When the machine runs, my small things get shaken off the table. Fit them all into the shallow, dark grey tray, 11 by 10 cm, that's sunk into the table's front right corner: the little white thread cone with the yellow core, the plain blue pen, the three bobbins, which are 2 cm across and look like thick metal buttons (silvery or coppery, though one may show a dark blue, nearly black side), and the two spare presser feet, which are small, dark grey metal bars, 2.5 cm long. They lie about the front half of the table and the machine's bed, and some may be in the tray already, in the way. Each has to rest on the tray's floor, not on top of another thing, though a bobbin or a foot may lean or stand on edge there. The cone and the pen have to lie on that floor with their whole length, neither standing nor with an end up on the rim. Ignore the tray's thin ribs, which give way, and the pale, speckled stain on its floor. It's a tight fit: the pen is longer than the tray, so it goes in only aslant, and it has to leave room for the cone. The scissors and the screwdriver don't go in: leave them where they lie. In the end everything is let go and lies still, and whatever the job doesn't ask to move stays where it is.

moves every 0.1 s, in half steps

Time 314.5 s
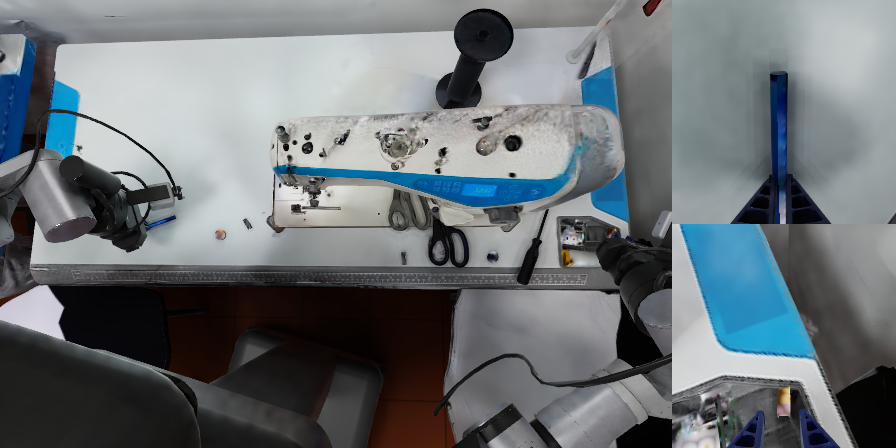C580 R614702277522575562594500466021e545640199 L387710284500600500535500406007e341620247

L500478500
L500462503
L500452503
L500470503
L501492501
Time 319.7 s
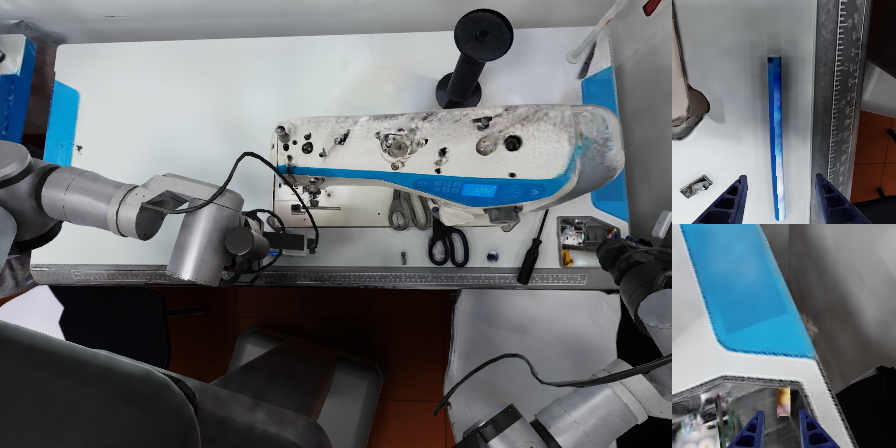C580 R614702277522575562594500466021e545640199 L447702270501600500499500400040e386625281

Le503488509
hold
hold
hold
L500498497497498497500e492502497
L499492493493496490500e469514485
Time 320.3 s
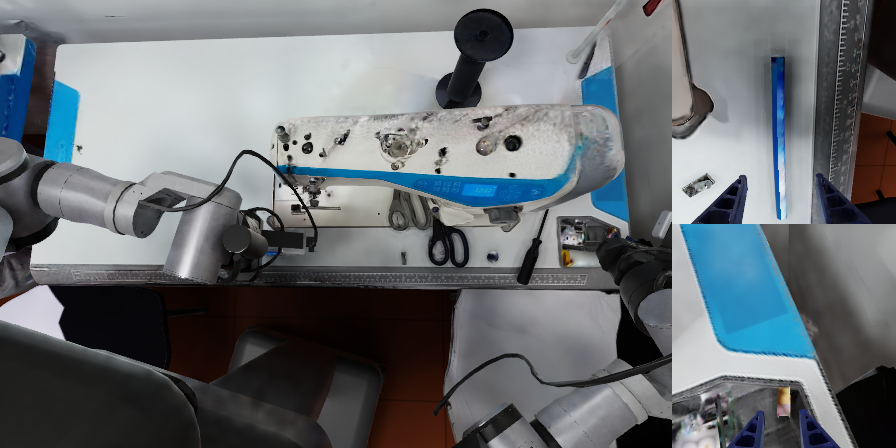C580 R614702277522575562594500466021e545640199 L447701270504600499500499400040e384624281

L493486487489496483500e443526465
L483480491489494480500e424530451
L470478500494490479500e416526439
L456476511499490482500e412518432
L449478515502492487500e422508434
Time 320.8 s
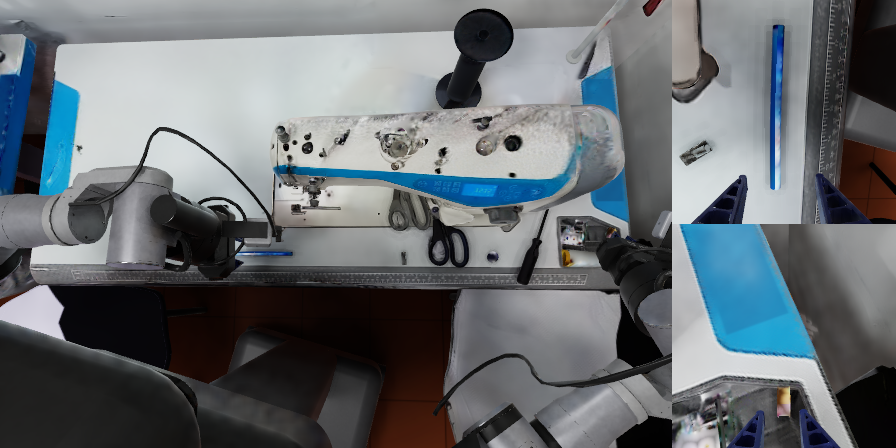C580 R614702277522575562594500466021e545640199 L440696271520598495505494400040e365630268

L451482515503494492500e438500445
L469490510503496494500e462498465
L487496504e484498485
hold
hold
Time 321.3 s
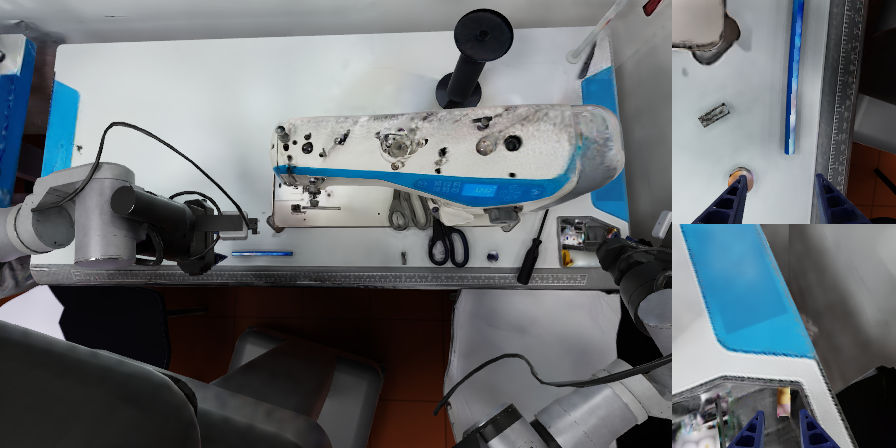C580 R614702277522575562594500466021e545640199 L434694273524597497507495400040e357630261

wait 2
L498500510501496499500e499502499
L496502542504484496500e493500490
L481502586510468493500e485500481
L459502623514454492500e476498471
L431498649517444489500e470496465
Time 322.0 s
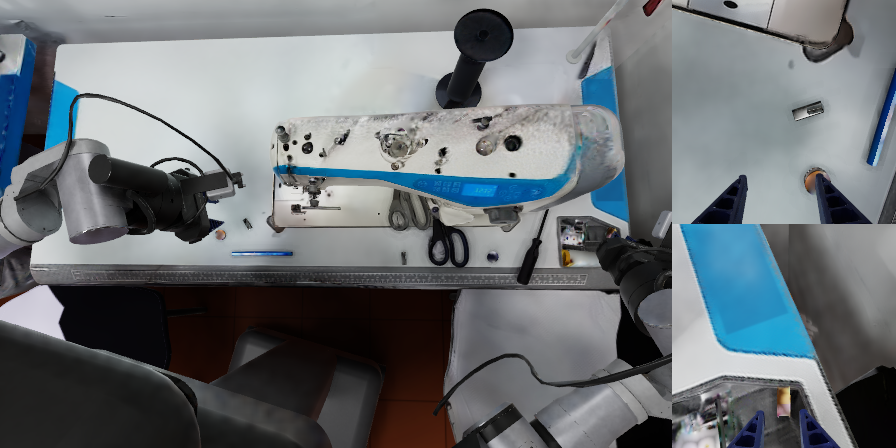C580 R614702277522575562594500466021e545640199 L429693293529595513532503405040e354629256

L397494662522438491500e467494459
L360488661523438495500e466492458
L336480647524440497500e469488458
L326474627524444499500e470486459
L335472593521454502500e476488465
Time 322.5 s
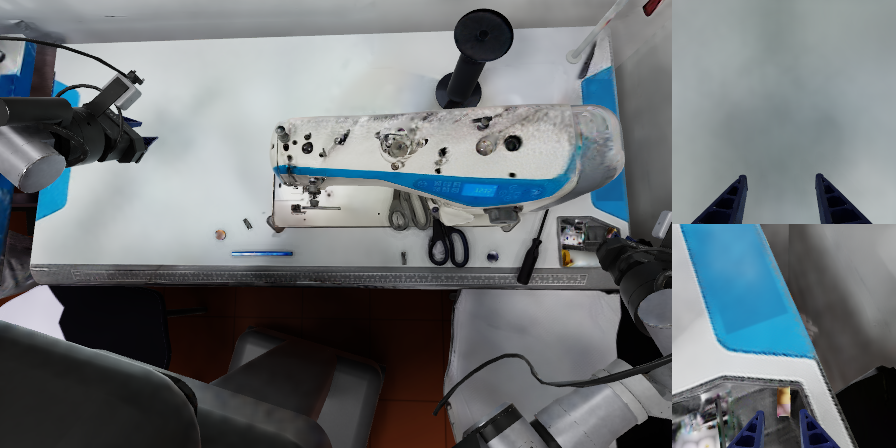C580 R614702277522575562594500466021e545640199 L391688331518587546575518437040e346627246

L365474563517464503500e481490474
L415486532510478502500e488492484
L467496512503492500500e495496494
L493500501
hold
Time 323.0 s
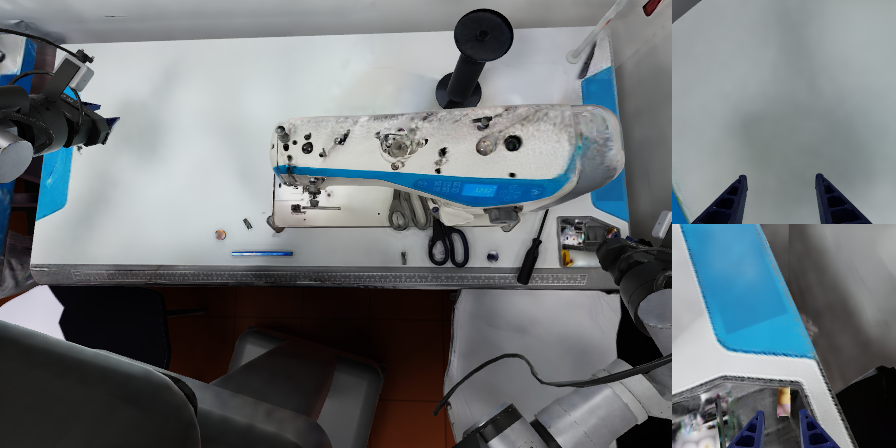C580 R614702277522575562594500466021e545640199 L377685337510584553583523448040e343625243

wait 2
R497500500e499500499
R489498500501502504500e497502491
R473494498503504509500e494506481
R458490496504506513500e490508471
R441488495505506517500e486510461
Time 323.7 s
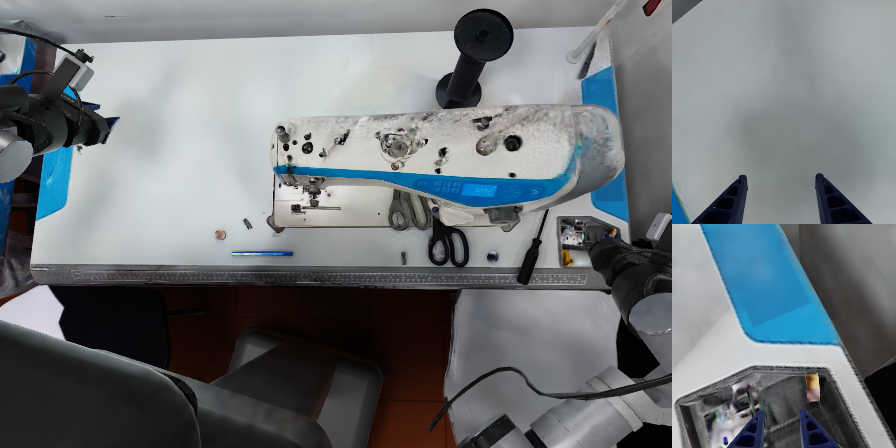C580 R607700277519575563592509462021e543641194 L377685337510584553583523448040e343625243

R424488492506506521500e482510454
R406488487505504526500e478510447
R386486483503504530500e475508444
R370484481502504534500e472504438
R354482475499502537500e471502437
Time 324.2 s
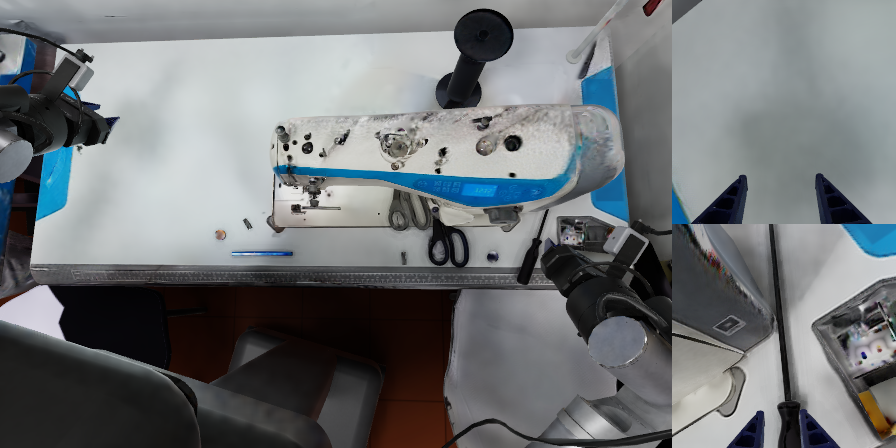C580 R578696273500576565583536457021e537643180 L377685337510584553583523448040e343625243

R341480465496502539500e468498434
R333476459494500541500e466494434
R329472452491500541500e465490437
R329464446489500541500e465488439
R335460440487498539500e468486445
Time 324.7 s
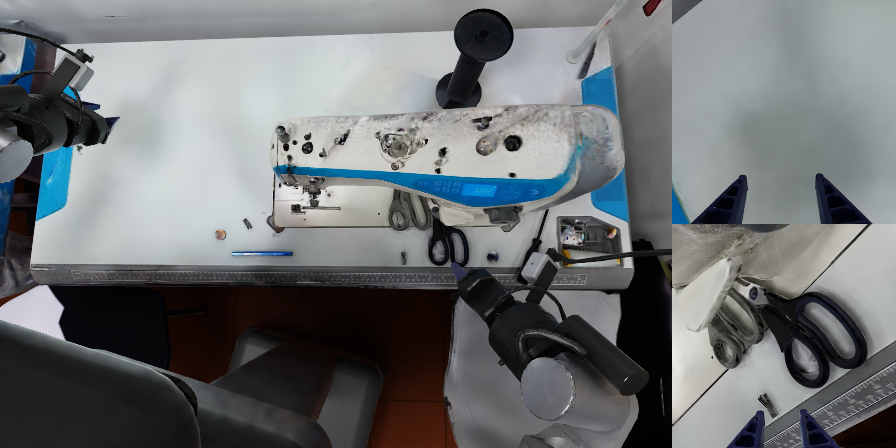C580 R534689261471575559562562451021e529641164 L377685337510584553583523448040e343625243

R351458440486496538500e471484451
R365458440485496533500e472484458
R384458446486498526500e474484464
R407462456489498521500e478486468
R433472467491498517500e485488478
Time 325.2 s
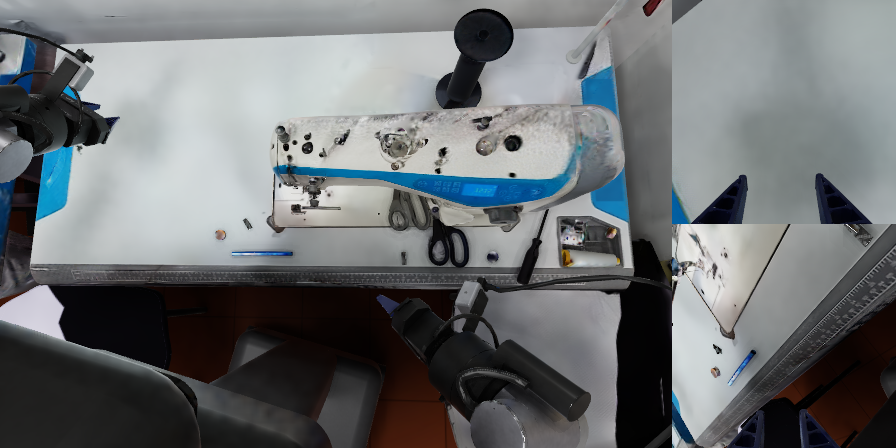C580 R504678247451572550545570444021e522637155 L377685337510584553583523448040e343625243

R461482479495498510500e492494488
R485494492e495498494
R496498498
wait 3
R497500500e501502501
R491502505497502503500e501506507
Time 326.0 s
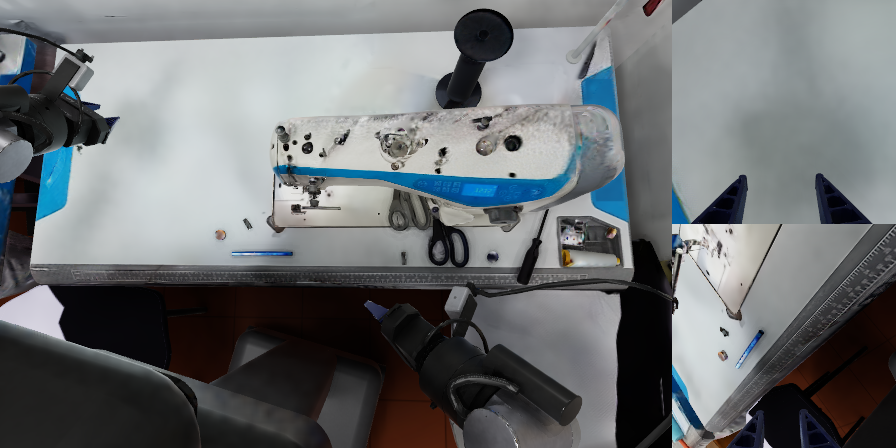C580 R500677246449571548543570443021e522637154 L377685337510584553583523448040e343625243

R483504514494504508500e502512517
R472504520492504512500e505518526
R467506526490504515500e504522534
R458508531487504518500e506526541
R449508534484506518500e507528548
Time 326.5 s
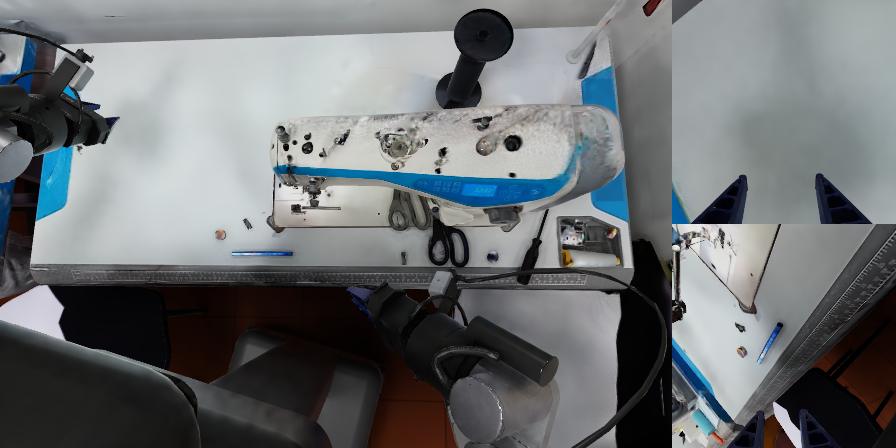C580 R491678252442568544530568434021e523642162 L377685337510584553583523448040e343625243

R439508535481504518500e504528554
R432506536480502519500e505528564
R428506534475502518500e505526570
R422508531473500515500e504524575
R417506528471498513500e503522579
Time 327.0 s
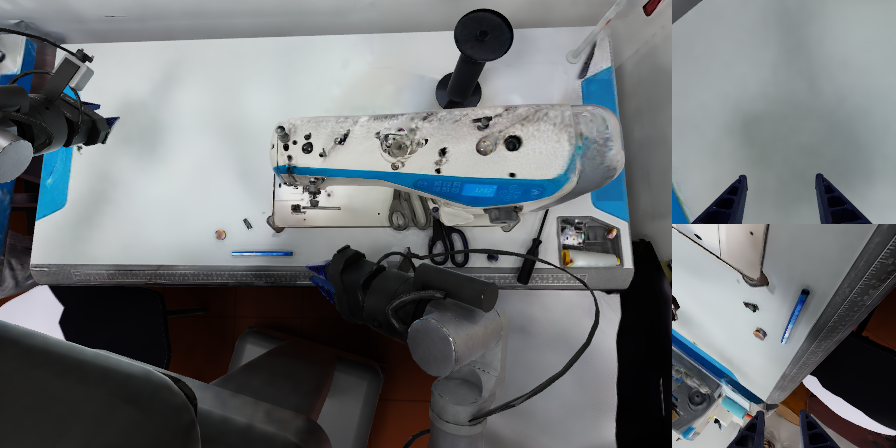C580 R473680261432567530518554418021e524649179 L377685337510584553583523448040e343625243

R417508523469498507500e501518584
R420510517469496502500e498512586
R420512511469496496500e497506588
R426516506469498490500e497502588
R433518502471498486500e493496586
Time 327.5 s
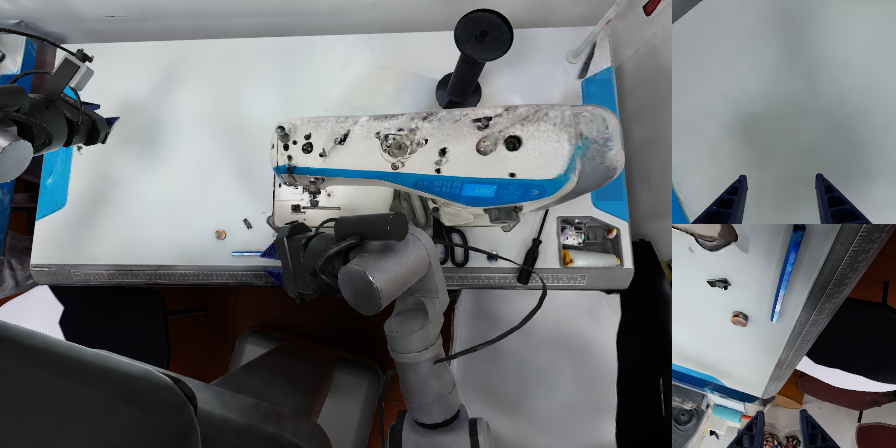C580 R453684264434575508518527405021e523651201 L377685337510584553583523448040e343625243

R443522501472498482500e490492586
R453526500475500476500e490486583
R466530499481502471500e489482579
R476530501486504470500e488478572
R486532502488506467500e486476567
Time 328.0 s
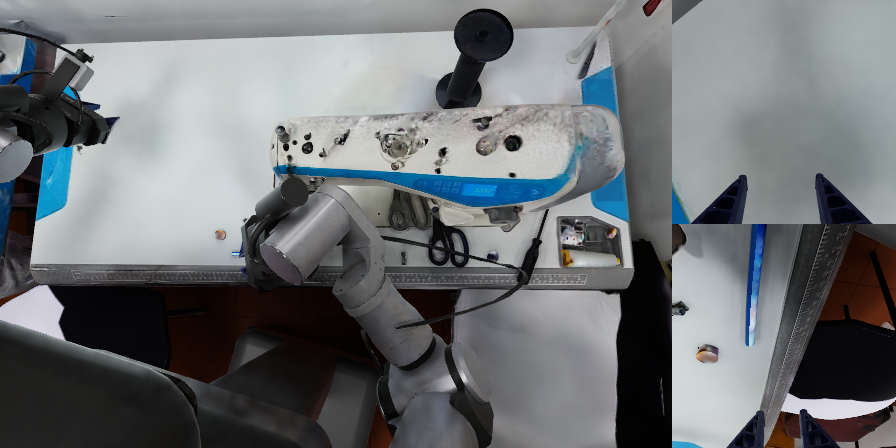C580 R443691264454589495517503401021e520647222 L377685337510584553583523448040e343625243

R497532506493508466500e485474563
R504530510497510467500e487474556
R511526515498510469500e487474550
R515522516501510472500e487474545
R518520519504510475500e489476538
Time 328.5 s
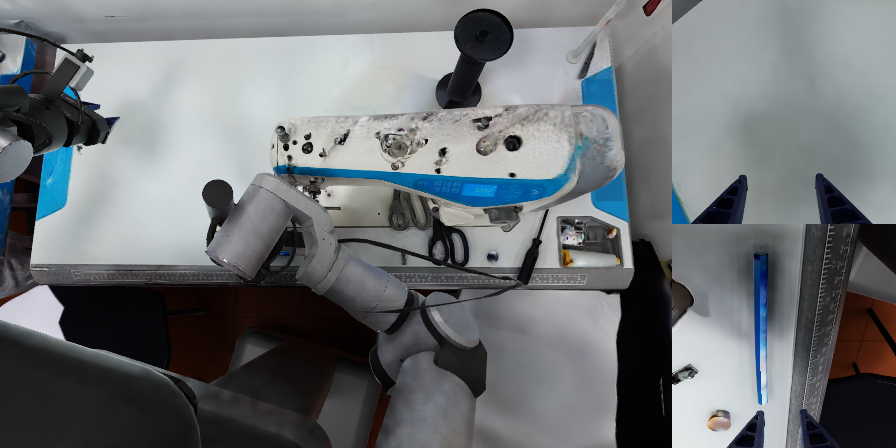C580 R445698267479598496505497400021e517640235 L377685337510584553583523448040e343625243

R518516519505508479500e490480531
R515512516506508483500e492484524
R512508513505506487500e494488517
R507506507503502492500e494492511
R504502504e497496506
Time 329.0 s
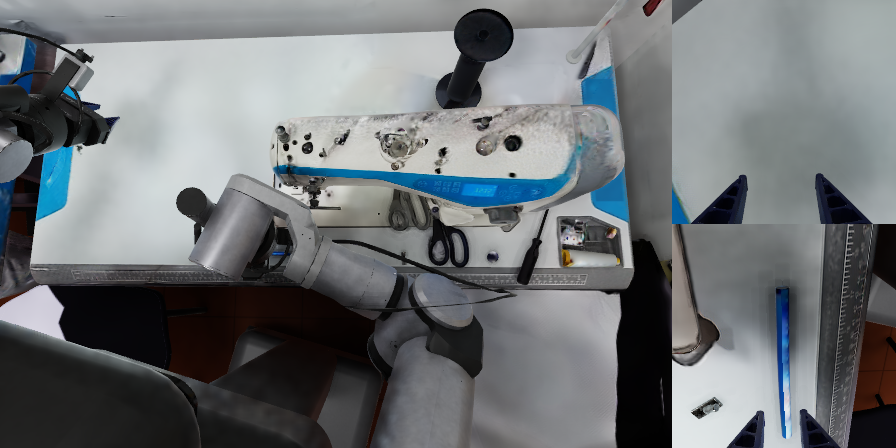C580 R448700270491600500500500400021e515637240 L377685337510584553583523448040e343625243

hold
hold
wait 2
R499512499
R496524498500502500500
R496526496e507488510
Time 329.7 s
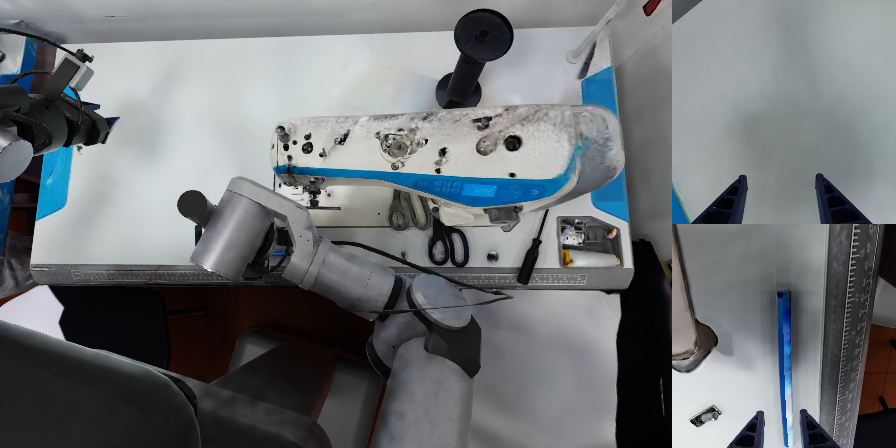C580 R447702270491600501499501400021e515637239 L377685337510584553583523448040e343625243

R496526496e509484516
R503526503500502497500
R501524499
R499520499
R497520497e504492507
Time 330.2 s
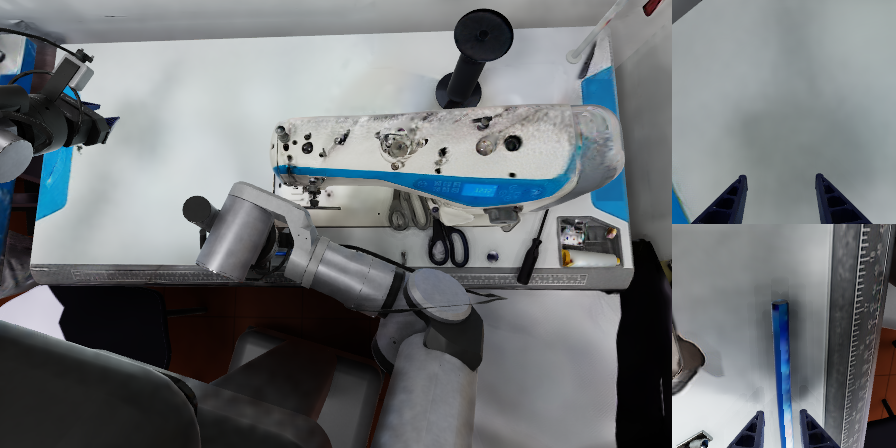C580 R447708270491600500498500400021e515636241 L377685337510584553583523448040e343625243

R497512497e505488512
R504506502
R501506501
R500506500500500500478
R500502500500500500478
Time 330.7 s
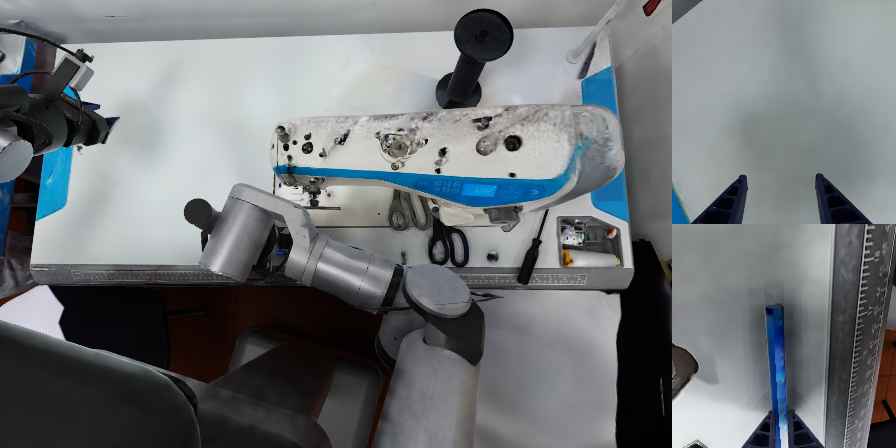C580 R447710270492600500498500400008e516635242 L377685337510584553583523448040e343625243

R500500500500500500492
R499500499500500500494
R499500499500500500494
R499500499500500500494
R501490499
R501478499
R501470501e512480516
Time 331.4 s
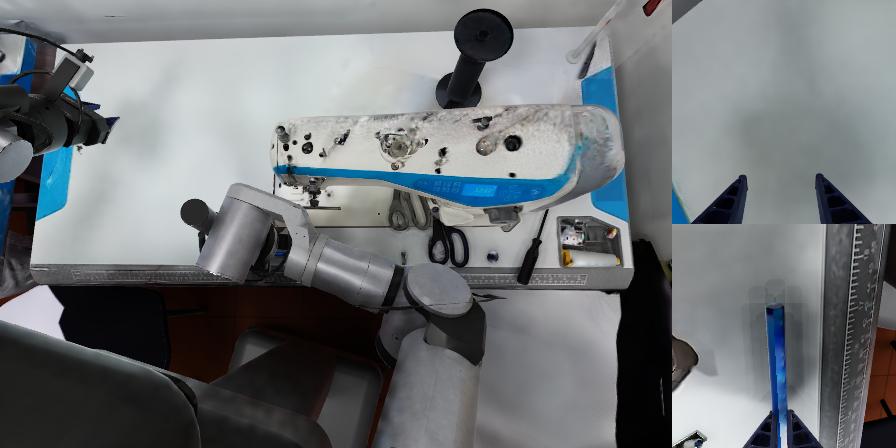C580 R447708269492600500498500400007e516634243 L377685337510584553583523448040e343625243

R503470503e513478520
R504470504
R501478501
R500488503
hold
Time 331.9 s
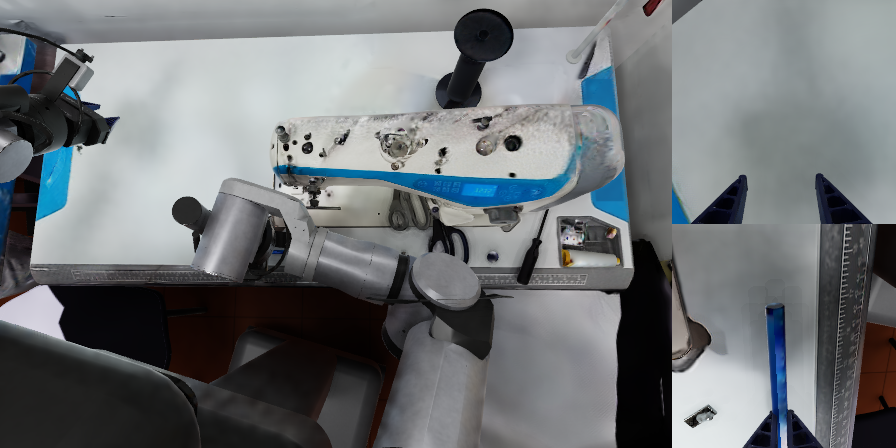C580 R447702270492600500498500400007e517631246 L377685337510584553583523448040e343625243

hold
hold
R496492493498498507494e509506492
R485476475492496521494e525520471
R479452460489494538494e543538444
R487430460494494549494e555548416
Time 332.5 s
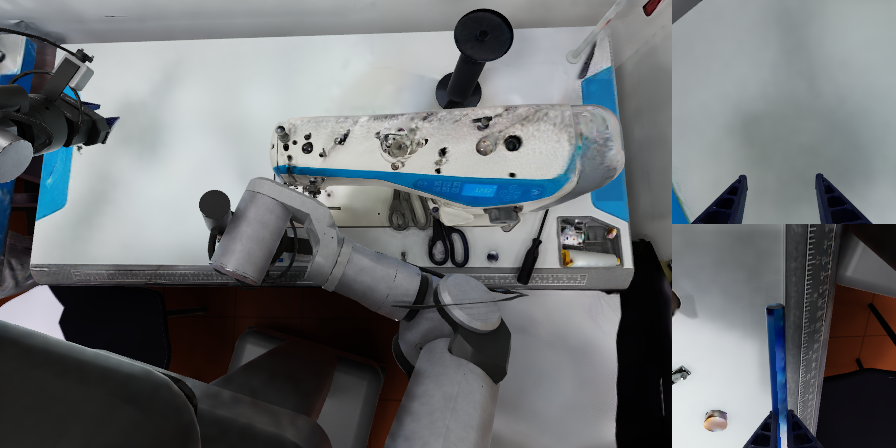C580 R444695264472596495503495400007e524636237 L377685337510584553583523448040e343625243

R508418468502498550494e560548397
R532418476508500544494e556538387
R547430480516500535494e548526390
R550448486518502522494e537516408
R533468488511502512494e520506443
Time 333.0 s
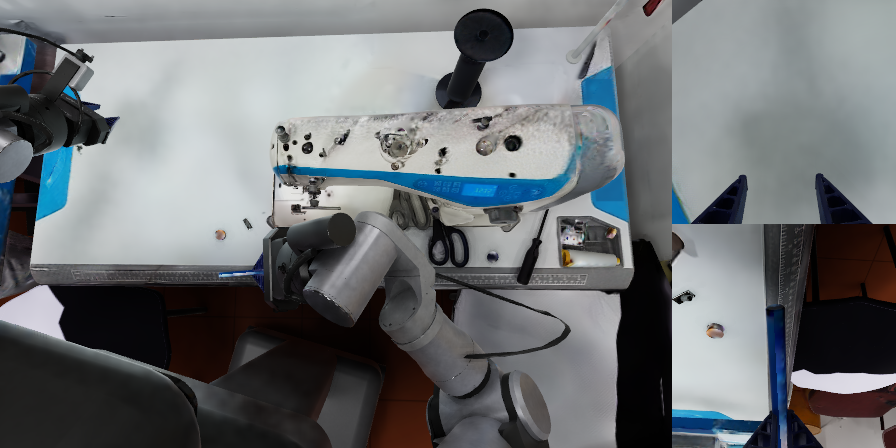C580 R453677259444583503505507400007e536643213 L377685337510584553583523448040e343625243

R514488495e506502478
hold
hold
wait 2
R522514509502504496494e509496492
R588546533502514485494e531486474
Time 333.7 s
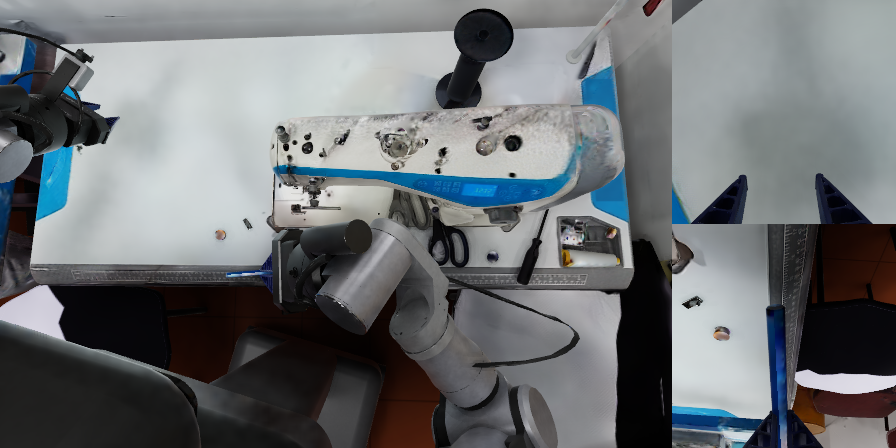C580 R459679260446584506502509400007e539642208 L377685337510584553583523448040e343625243

R681584553501528469494e558470451
R770602552502536452494e576452432
R837592527501538439494e582434421
R708546506500522465494e548458452
R718522485499518460494e544448453
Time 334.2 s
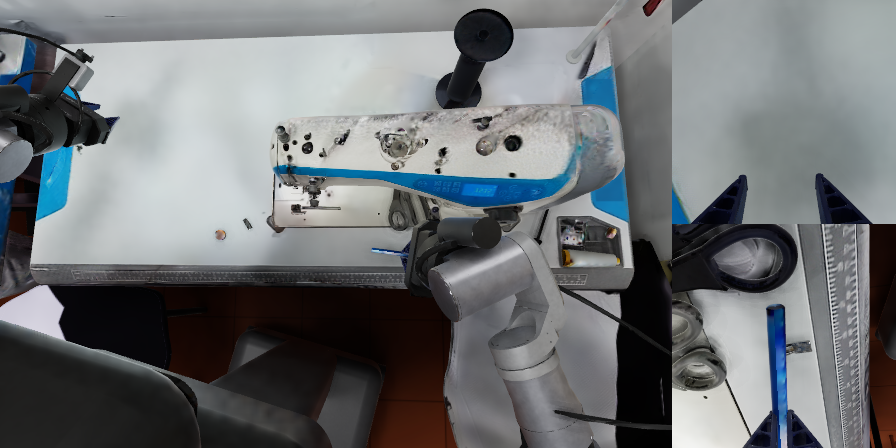C580 R522698268485597517483514403007e555630194 L377685337510584553583523448040e343625243

R808504467498520442494e557422441
R716496471497516459494e537444460
R671476466497510467494e527450470
R697458459496506460494e528440468
R660458466497506467494e522452477
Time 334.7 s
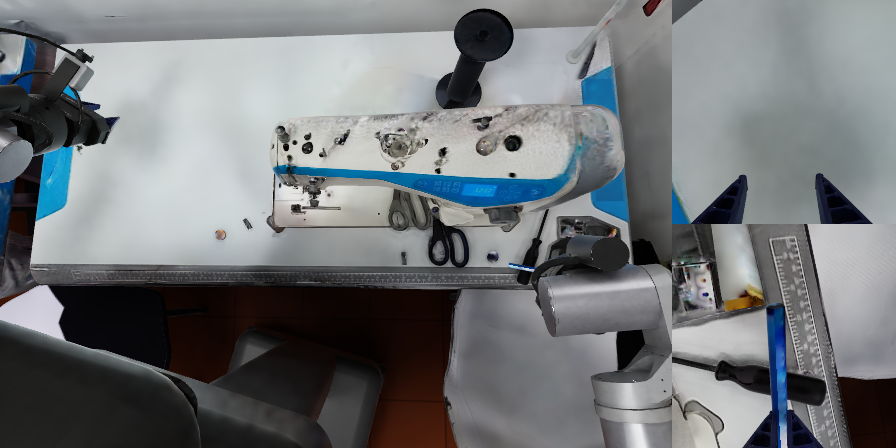C580 R579692259526596514480520404007e565615184 L377685337510584553583523448040e343625243

R554484485499502490494e507482490
R510498496
hold
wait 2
R508502506501502499494e498504504
R523502519506506500494e497512511
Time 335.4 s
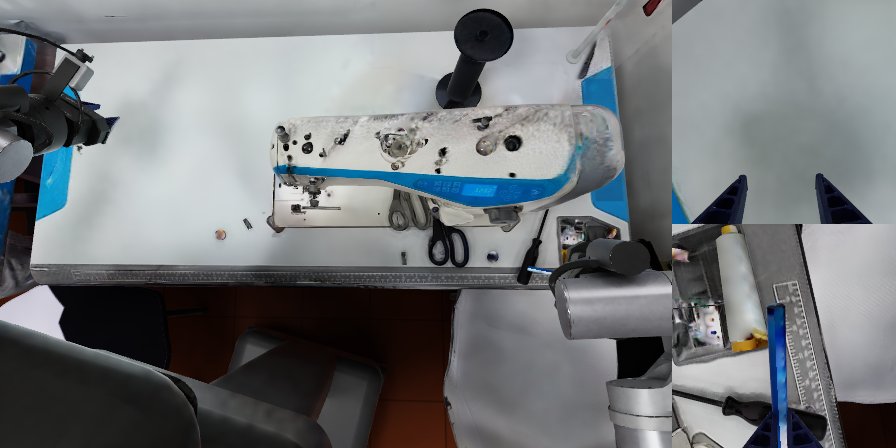C580 R584691258528595514479521404007e565614184 L377685337510584553583523448040e343625243

R540504537510510502494e494520520
R556508549514516503494e492528529
R563514553517518506494e487532536
R563520550515520508494e486534543
R558528544514520509494e484532548
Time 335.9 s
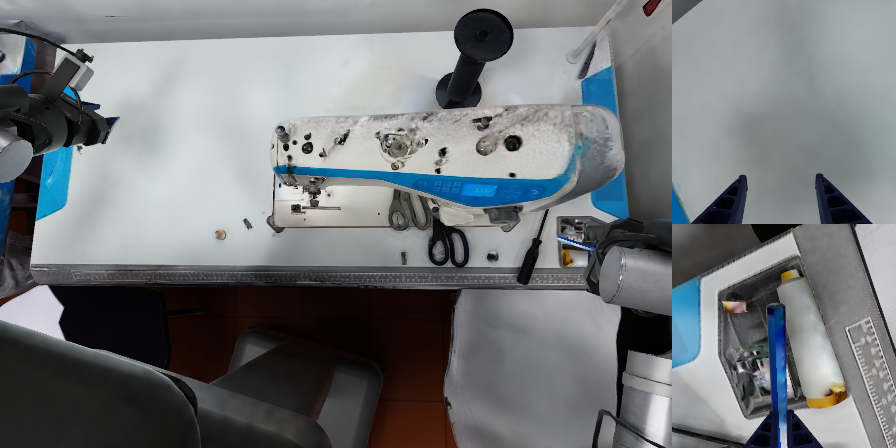C580 R599695271527594522465531412007e562621192 L377685337510584553583523448040e343625243

R545536540514518512494e481530547
R531540531511516512494e481526545
R518538525510514510494e483520540
R509532519505510509494e486514532
R504520510503504506494e492508521
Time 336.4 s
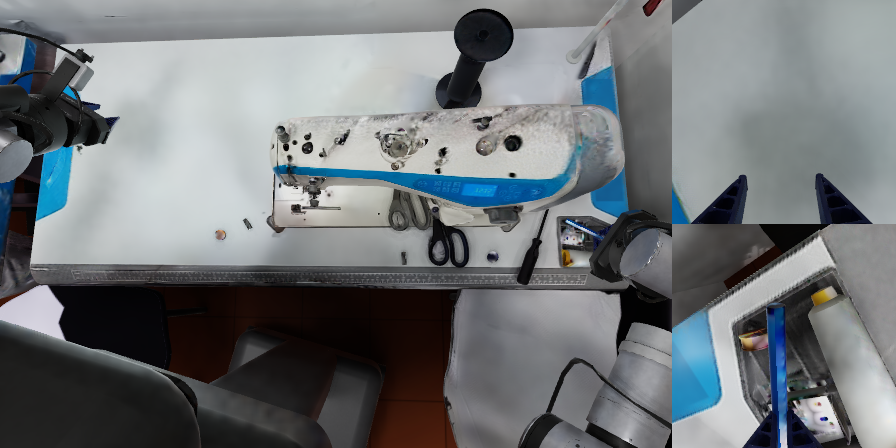C580 R605704277521594527453534419007e558627202 L377685337510584553583523448040e343625243

R500506506e497504508
hold
hold
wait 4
R500512500
R499524499
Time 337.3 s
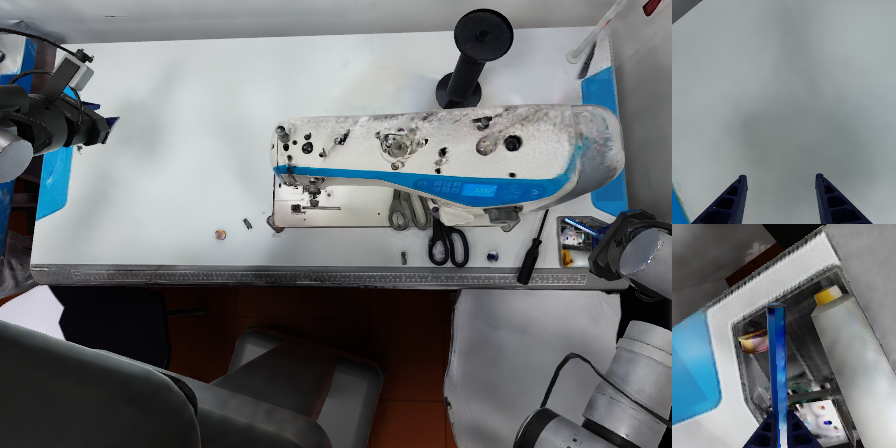C580 R605706277521594528453534419007e557627203 L377685337510584553583523448040e343625243

R499526496
R499522499
R499516501
R497512503
R499508501501500501494
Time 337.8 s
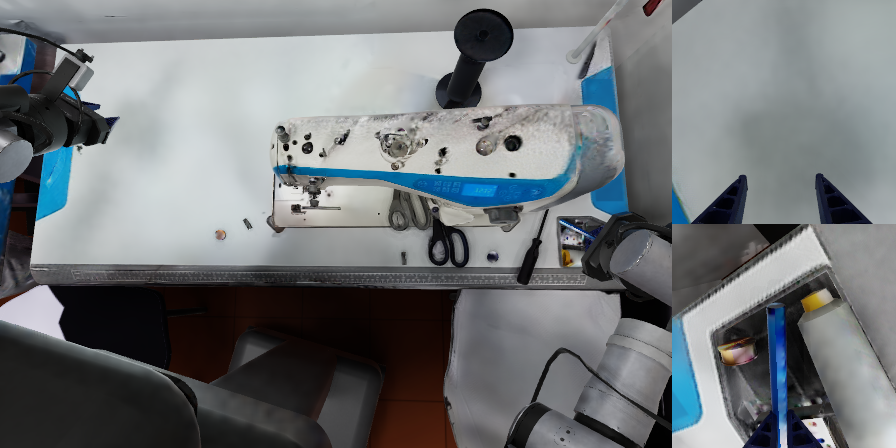C580 R605710278521594528452534419007e556629205 L377685337510584553583523448040e343625243

R497508500501500504494
R497512500505502509494
R500512503509502513494
R503510497507502510494
R503506497503502506494
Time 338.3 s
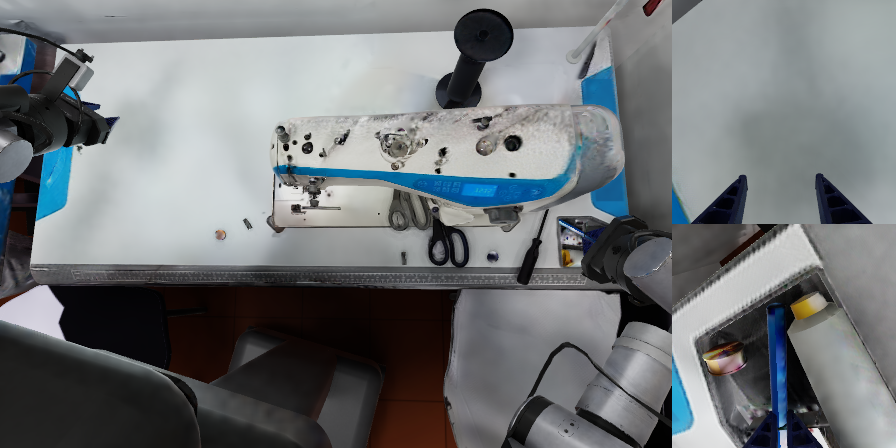C580 R604713278514594532450535421007e556628206 L377685337510584553583523448040e343625243

R500504500501500504514
R500502500501500501506
hold
hold
hold
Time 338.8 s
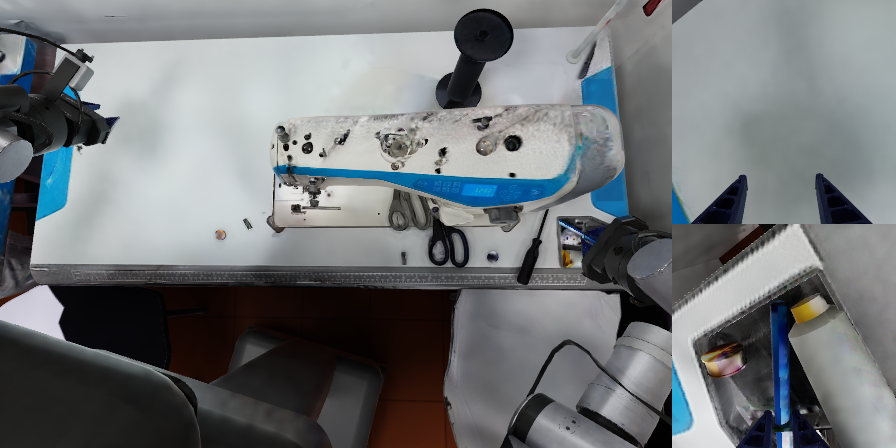C580 R604713278513594533449535421013e556628207 L377685337510584553583523448040e343625243

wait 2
R501488499
R500476497
R503472500
R501472501500500500521
R500470497500500500521
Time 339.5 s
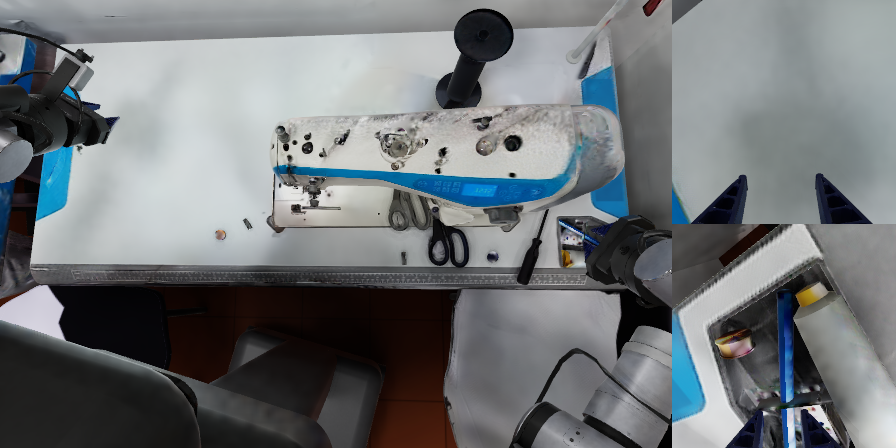C580 R604708277512594532449534421027e557627204 L377685337510584553583523448040e343625243

R500468497501500499511
R500470497
R501474499
R503484500
R500494500
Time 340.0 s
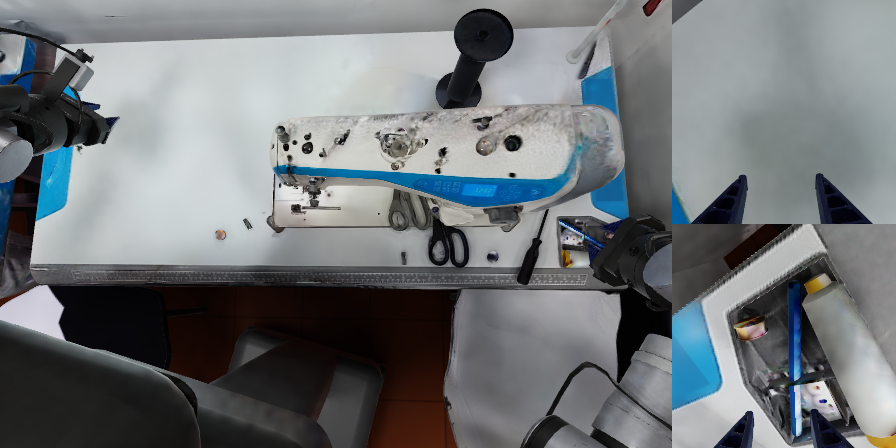C580 R604703276513594533449535421033e558626201 L377685337510584553583523448040e343625243

hold
hold
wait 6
R504500499499496496500e500498500
R510500493498484486500e500500489
R516500485497468473500e498504472
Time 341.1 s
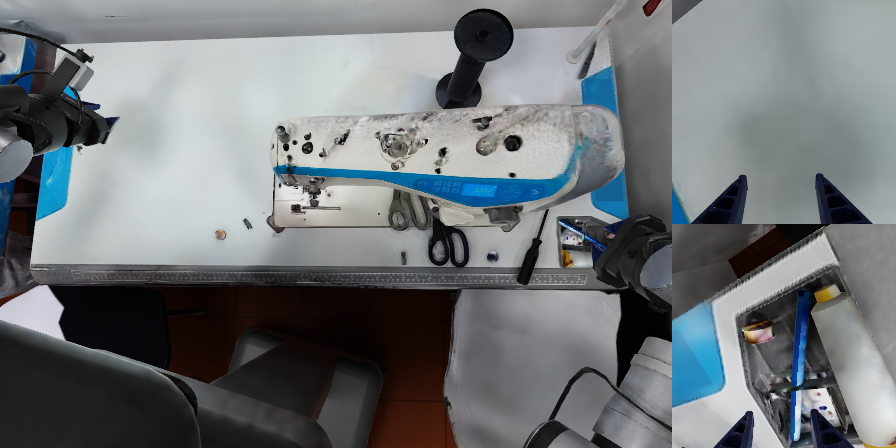C580 R605702276517593533459537417033e558626198 L377685337510584553583523448040e343625243

R516496479494454462500e497506456
R511492482492440453500e496504443
R495488486492430447500e494502435
R475484491491424446500e490498427
R452480495491418446500e488494426
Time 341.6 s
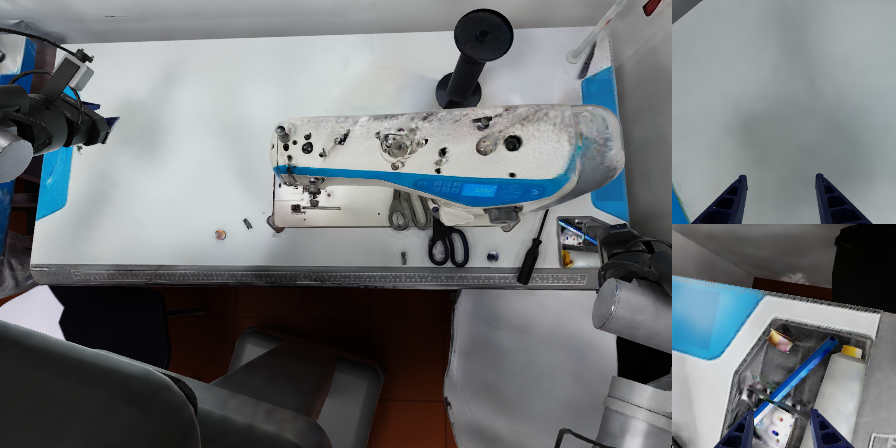C580 R605698272535583544533533412033e557626183 L377685337510584553583523448040e343625243

R432474503493416449500e487488427
R412474503495420453500e487484430
R399472504497426459500e487482436
R395474502498434466500e488482446
R405474501500444473500e489482456
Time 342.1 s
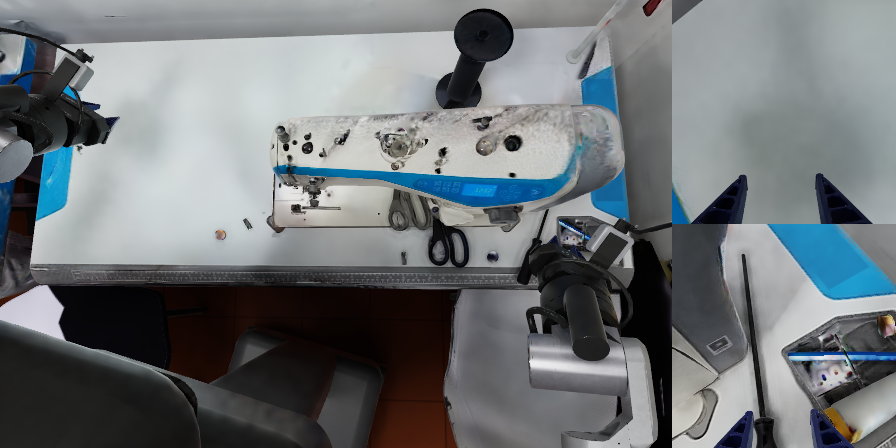C580 R585691273530571563587507451033e554623168 L377685337510584553583523448040e343625243

R424480500501458480500e493486469
R453486500502476487500e496490481
R480496499502492496500e499496493
R494500500
hold
